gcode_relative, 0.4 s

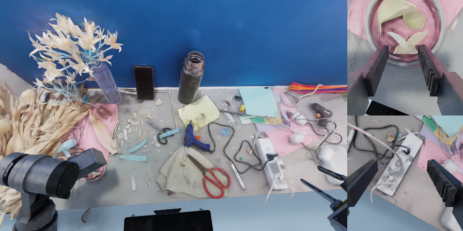R 308 -393 205, 56 1 -83, 49 -81 32, 53. L 371 275 45, 7 4 -100, 47 -88 -1, 30. Camera 306 22 622, 43 -8 -90, -7 -100 6

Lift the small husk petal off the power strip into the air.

T1 G91 G1 X0.0 Y0.5 Z13.6 A0.1 B0.0 C0.0 S51.9
T2 G91 G1 X0.0 Y-0.6 Z12.4 A0.0 B0.0 C0.0 S29.4
